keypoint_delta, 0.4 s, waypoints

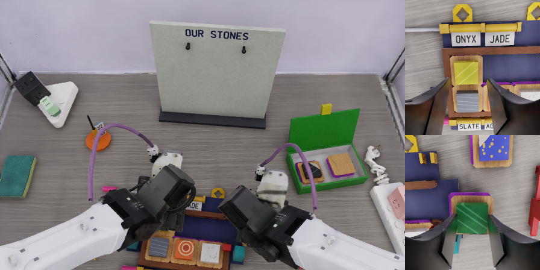R 125 796 264, 10 83 55, 99 0 -17, 39. L -80 780 297, 8 83 56, 99 1 -15, 48. Camera 861, 0 84 54, 100 -1 0

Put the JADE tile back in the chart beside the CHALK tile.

R499513503534497498457498512 L500500500496500501504500499
